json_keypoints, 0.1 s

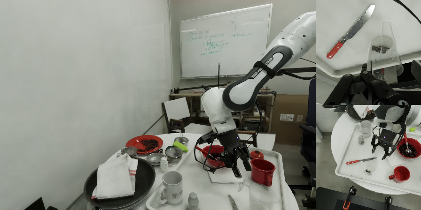R 421 -12 124, -47 23 -85, -41 -91 -2, 60. Camera 392 564 534, 56 -79 -25, -83 -56 -7
{"arm": {"points": [477.3, -38.9, 226.4, 437.6, 24.7, 124.6, 404.7, -48.3, 123.2]}}

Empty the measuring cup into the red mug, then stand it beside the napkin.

{"arm": {"points": [472.3, -34.3, 202.7, 434.7, 26.9, 98.6, 401.2, -45.2, 98.7]}}
